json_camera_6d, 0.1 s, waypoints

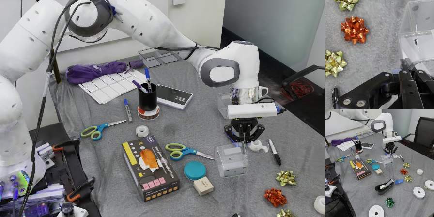R 266 133 1010, 9 95 31, -99 5 13, 4. Camera 882, -1 -79 -61
{"arm": {"position": [0.266, 0.133, 1.010], "rotation": [-0.106, 0.323, -0.941, -0.990, 0.051, 0.129], "gripper": 0.004}}

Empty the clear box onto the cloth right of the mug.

{"arm": {"position": [0.287, 0.109, 1.037], "rotation": [-0.219, 0.569, -0.793, -0.975, -0.098, 0.199], "gripper": 0.000}}
